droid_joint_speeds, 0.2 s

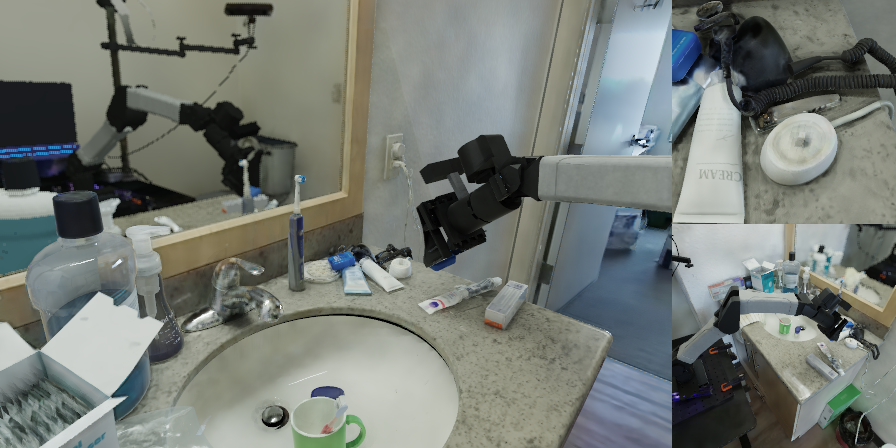R joints -18 143 132 -30 -4 -9, 609 -190 86, 74 -17 -65, -15 -99 8, 52. Camera 244 434 396, 68 -65 -34, -68 -73 4

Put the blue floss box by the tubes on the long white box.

[-0.49, -0.07, -0.04, -0.36, -0.64, -0.68, 0.37]
